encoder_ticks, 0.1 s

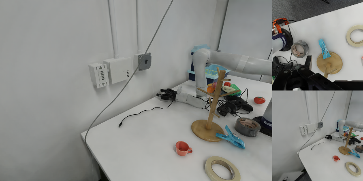R joints -7 -23 6 -140 -11 116 19, 420 -48 402, -1 -23 -97, 25 94 -23, 87. Camera 439 472 547, 71 -54 -45, -62 -78 -4
1970,1791,2120,460,1918,3372,2263,87

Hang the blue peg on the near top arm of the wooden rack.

1967,1805,2118,449,1910,3403,2263,51
